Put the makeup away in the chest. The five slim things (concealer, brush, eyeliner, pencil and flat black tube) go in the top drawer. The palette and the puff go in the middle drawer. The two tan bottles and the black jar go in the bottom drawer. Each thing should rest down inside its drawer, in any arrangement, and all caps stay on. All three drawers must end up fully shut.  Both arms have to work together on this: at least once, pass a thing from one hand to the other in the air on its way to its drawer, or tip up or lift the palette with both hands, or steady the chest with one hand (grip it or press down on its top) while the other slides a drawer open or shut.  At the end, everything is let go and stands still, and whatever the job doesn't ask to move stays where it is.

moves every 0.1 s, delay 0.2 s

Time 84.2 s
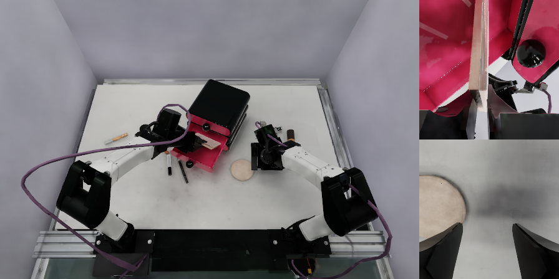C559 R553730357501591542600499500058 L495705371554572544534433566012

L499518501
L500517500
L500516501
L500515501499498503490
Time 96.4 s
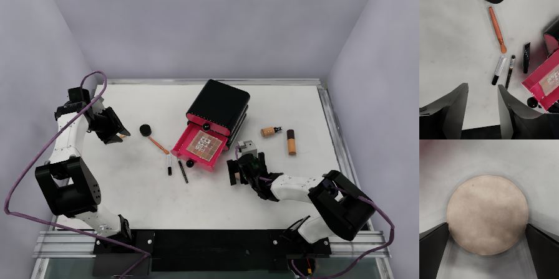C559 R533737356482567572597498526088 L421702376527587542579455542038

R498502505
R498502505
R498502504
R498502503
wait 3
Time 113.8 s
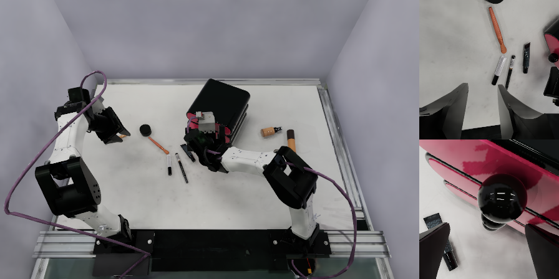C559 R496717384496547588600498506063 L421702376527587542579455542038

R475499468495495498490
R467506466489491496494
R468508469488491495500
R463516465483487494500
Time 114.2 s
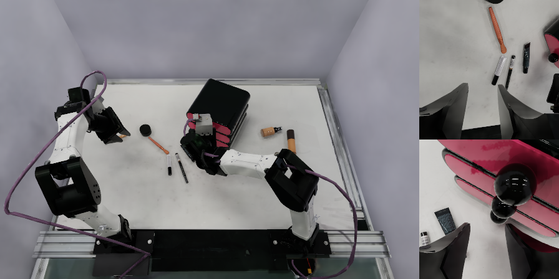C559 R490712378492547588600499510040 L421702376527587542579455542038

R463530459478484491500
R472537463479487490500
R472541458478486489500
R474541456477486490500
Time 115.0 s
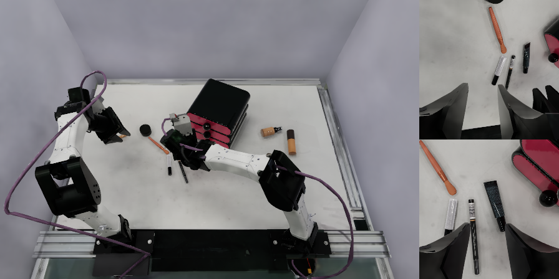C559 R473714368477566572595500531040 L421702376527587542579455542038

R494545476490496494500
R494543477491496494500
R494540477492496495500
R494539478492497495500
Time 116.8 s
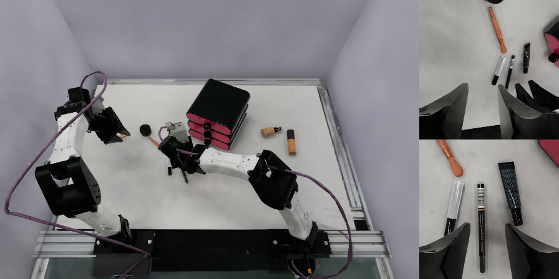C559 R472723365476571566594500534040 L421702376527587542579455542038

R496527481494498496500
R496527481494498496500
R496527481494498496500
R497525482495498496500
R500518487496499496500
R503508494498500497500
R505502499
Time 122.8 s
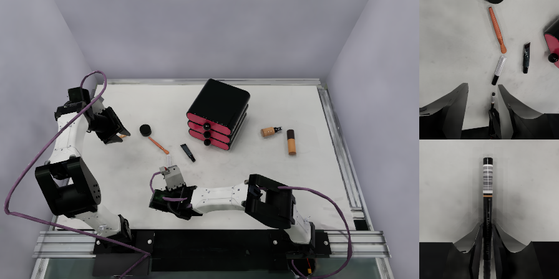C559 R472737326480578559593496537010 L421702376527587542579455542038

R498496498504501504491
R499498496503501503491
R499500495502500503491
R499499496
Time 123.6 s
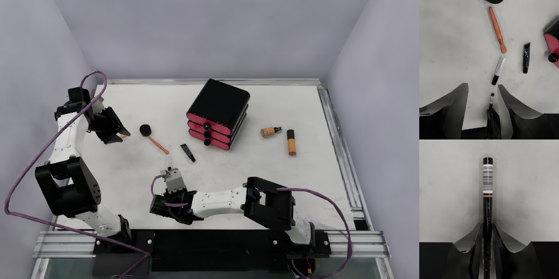C559 R471737325478575562593497536010 L421702376527587542579455542038

R500499497
R500499497
R500499497
R500499497
R500499497500500501525
R500499497500500501525
R500499497500500501522
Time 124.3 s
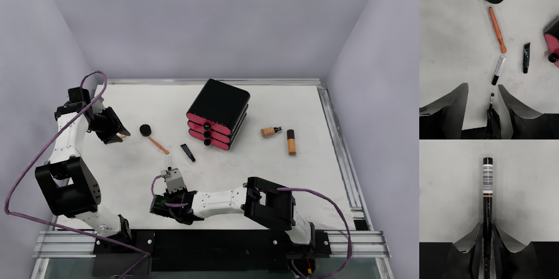C559 R471737325478575563593497536011 L421702376527587542579455542038

R500499497
R501499497
R501499497
R501499497
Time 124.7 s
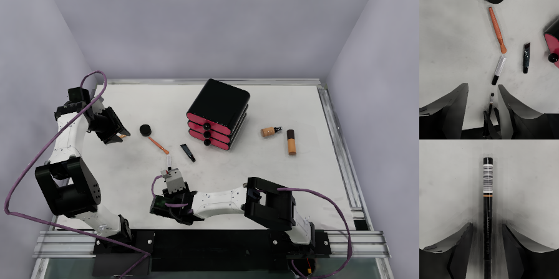C559 R471737325478575563593498536033 L421702376527587542579455542038

R501486498
R501472499
R501466512499498499500
R500459526498497498500
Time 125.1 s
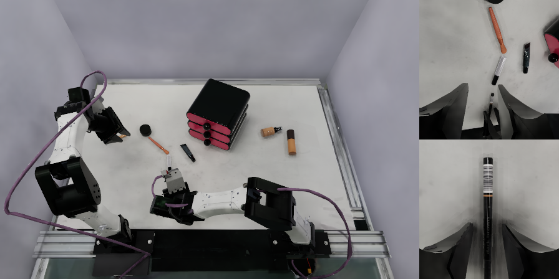C559 R471737325478575563593497536033 L421702376527587542579455542038

R497458534499497500500
R500463546499496500500
R504470549500495499500
R502474547499493498500
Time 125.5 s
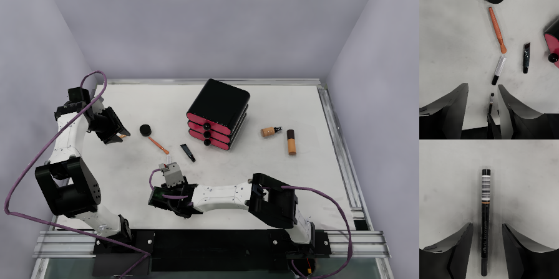C559 R471731331479577560593497537033 L421702376527587542579455542038

R500474548500491500500
R499476549500490500500
R500481546501489500500
R499481549502489501500
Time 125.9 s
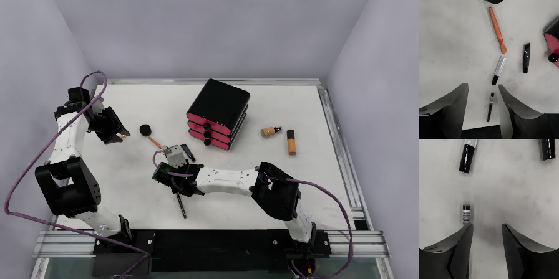C559 R474727344478579557591496541033 L421702376527587542579455542038

R498483550503489502500
R497484550503489503500
R499487552504490504500
R500489550504490504500
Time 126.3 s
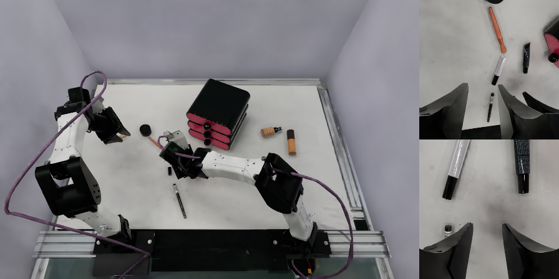C559 R476724357473580555588497547033 L421702376527587542579455542038

R499490547505491504500
R496489538505492504500
R494496530505494504500
R493501523505495504500
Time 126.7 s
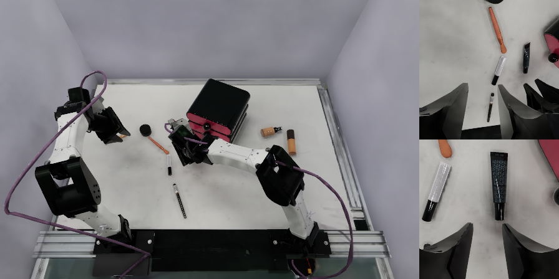C559 R479724369469579553585498553033 L421702376527587542579455542038

R493505520505496503500
R495508518504497503500
R498510515503498502500
R501510515503499501500
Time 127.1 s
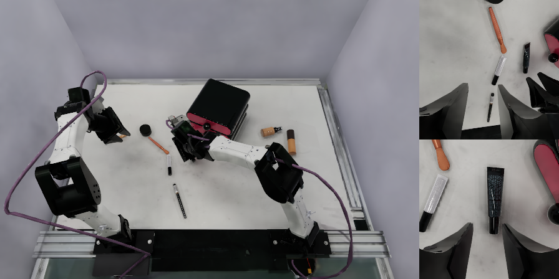C559 R477725372465577554583499556033 L421702376527587542579455542038

R502509516503499501500
R501508516503499501500
R501508516503499502500
R501506514503499501500
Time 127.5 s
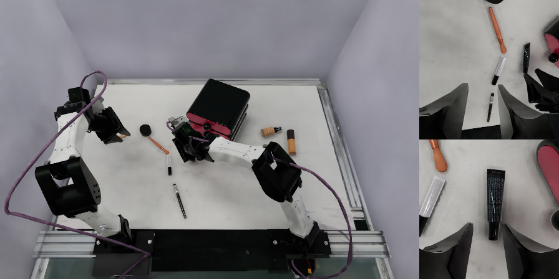C559 R477728373465577554583499556033 L421702376527587542579455542038

R501504513
R500501512
R500500512
R501499511
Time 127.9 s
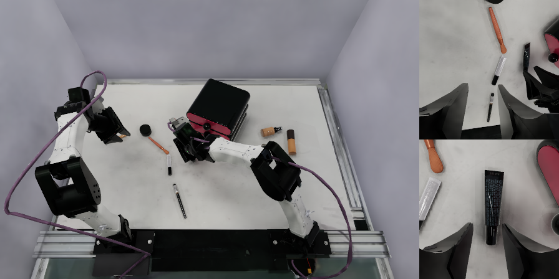C559 R478730373464576554582498557033 L421702376527587542579455542038

R501500511
R501499510
R500500508
R500500507
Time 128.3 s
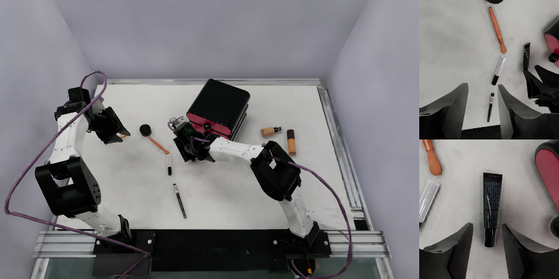C559 R478729374464576554582498557033 L421702376527587542579455542038

R500500507
R500500507
R500500507
R500500507
R500500507
R500500507
R500499506
R500498506
R500498506
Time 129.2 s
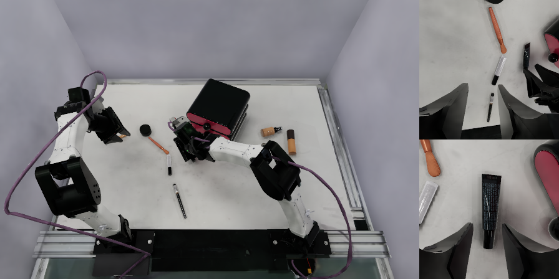C559 R478730375464576555582498557033 L421702376527587542579455542038

R500498506
R500498505
R500498505
R499498505
R500498505
R500498505
R500498505
R499500506501502501500
R498503507501503501500
R498506508501505501500
R498506508501505501500
R497504508501506501500
R496501509502506502500
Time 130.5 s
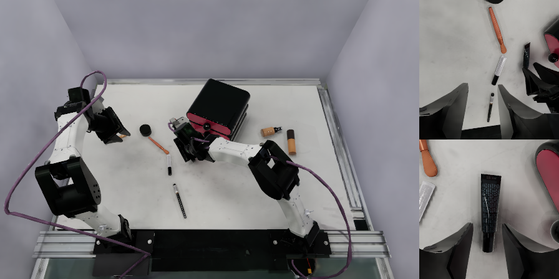C559 R478733375465577554583498556033 L421702376527587542579455542038

R496500509503506502500
R495499510503506502500
R495499510503505502500
R496501509503504502500
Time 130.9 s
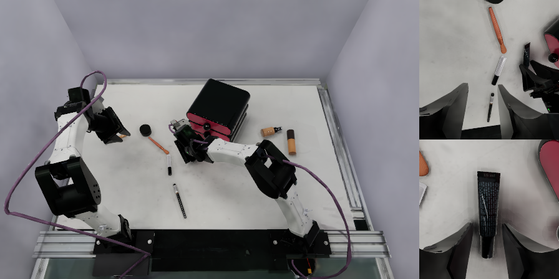C559 R478736376467577554584497554033 L421702376527587542579455542038

R496499509503504502500
R496500508503504502500
R498503507502503502500
R499504506502503501500
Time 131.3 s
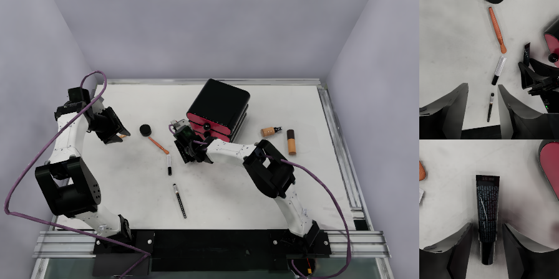C559 R477737377467576556585498553033 L421702376527587542579455542038

R500507504501503501500
R501510502
R502511502
R504514501500503499500
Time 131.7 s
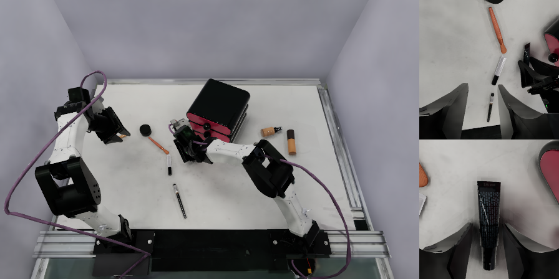C559 R476737378466575557585499553033 L421702376527587542579455542038

R504517500500503498500
R506519499499503498500
R507522498498502497500
R508525497497502497500
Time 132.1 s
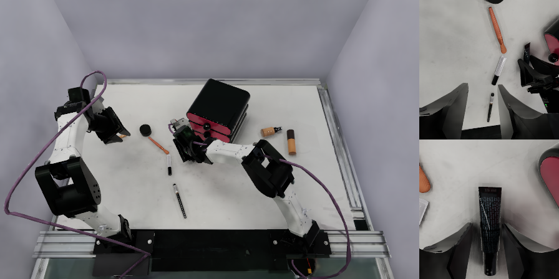C559 R475737379464572559585499552033 L421702376527587542579455542038

R508526495497502496500
R509529493496502495500
R500500500500500500500
R500500500
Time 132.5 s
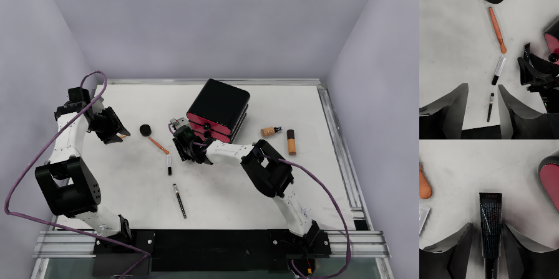C559 R474737380463571561585500552033 L421702376527587542579455542038

hold
hold
R501501499500500500467
R501501499499500500467
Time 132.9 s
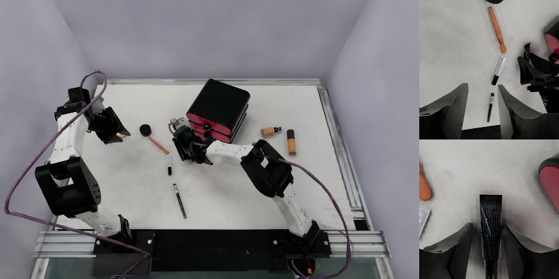C559 R474737380463571561585500552028 L421702376527587542579455542038

R501501499499500500478
R501501499500500500479
R500501499500500500479
R499487498
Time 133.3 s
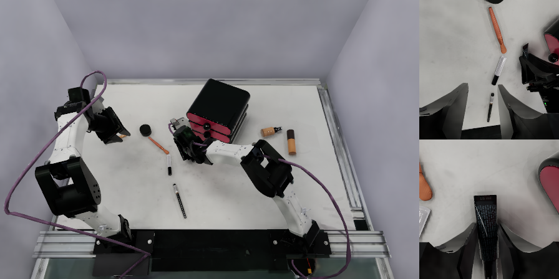C559 R474737380463571561585500552023 L421702376527587542579455542038

R498473497
R488469487499499499490
R478466477500498498490
R469463471501497499490
R465470464502497499490
R468478463
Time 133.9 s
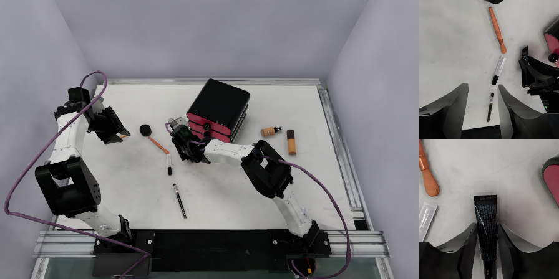C559 R470733376464573558584498555022 L421702376527587542579455542038

R473485466502501498490
R476493467502502497490
R476499466502502496490
R478504464502502495490
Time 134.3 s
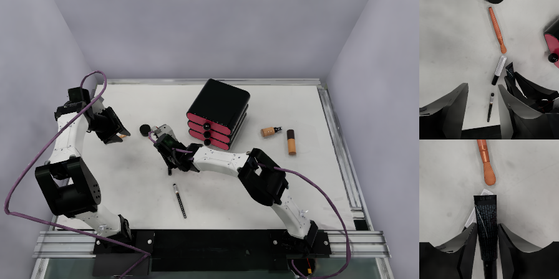C559 R458729362461572557581497559022 L421702376527587542579455542038

R478505464502502496490
R478502468502503498490
R480500474502504499490
R483497480502505500490
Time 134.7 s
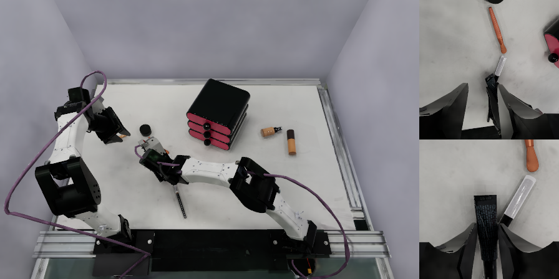C559 R450733350463574556579494561022 L421702376527587542579455542038

R487499489502505502490
R489501495502505503490
R490502499502505503490
R488501501503505504490
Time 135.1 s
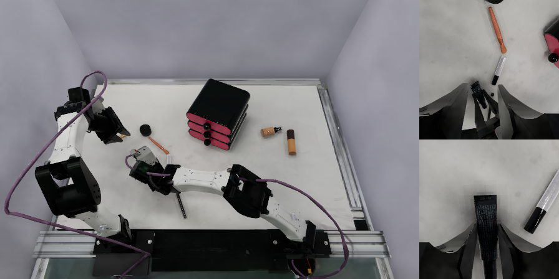C559 R447734346463574556580494560022 L421702376527587542579455542038

R486497501503504505490
R485494500503503506490
R485496499503503506490
R485497499503503506490
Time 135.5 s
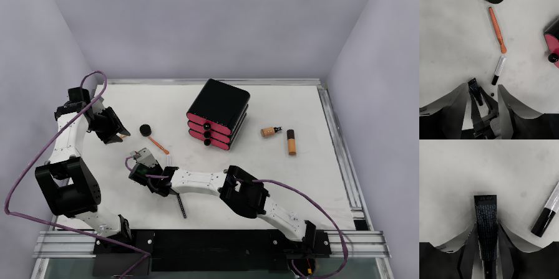C559 R445737346463574556581496558022 L421702376527587542579455542038

R486498499502503505490
R489498499502502504490
R492497499502502503490
R494497498502502502490
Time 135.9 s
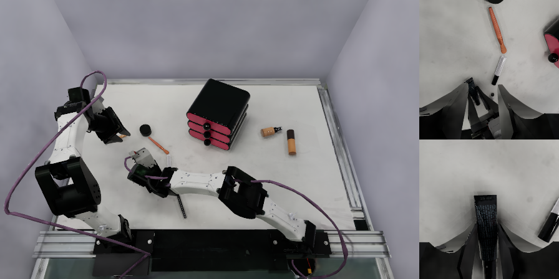C559 R443737346462572557582498558022 L421702376527587542579455542038

R495498498
R495498498
R495498498
R495498498
R495497498
R496498498
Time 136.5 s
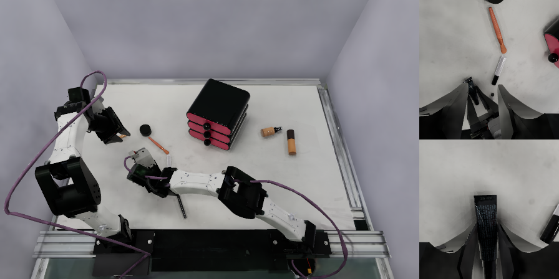C559 R443737346462572558582498557022 L421702376527587542579455542038

R497498498
R498498499
R498498500
R498498499
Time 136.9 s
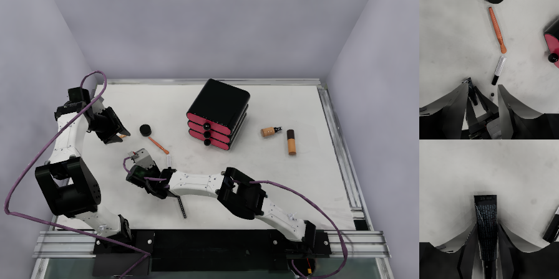C559 R442737346462571559583498556022 L421702376527587542579455542038

R498498499
R498498500
R498498500
R498498500
R498498499
R498498499
R498498499
R498498500
R498498500
R498498500
R499498500
R499498500
R499498500500500500522 L500500500500500500505
R499498500500500500522 L500500500500500500505
R499498500500500500520
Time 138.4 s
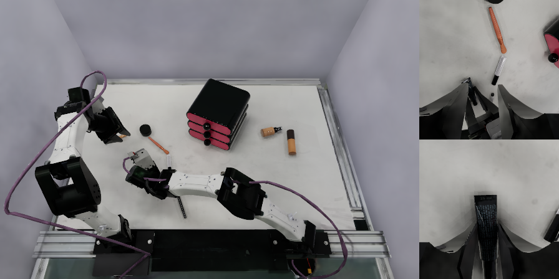C559 R442737346462571559583498556023 L421702376527587542579455542038

hold
R501498500
R501498500
R501498499
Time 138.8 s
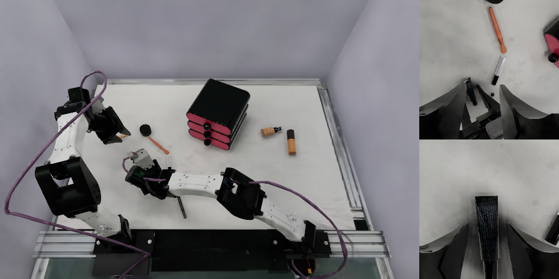C559 R441737346462571559583498556043 L421702376527587542579455542042

R504484499
R507469499499502499500
R507469500
R521467501500507499500
R535471501500511498500
R550471501500515496500
R541470503500512498500
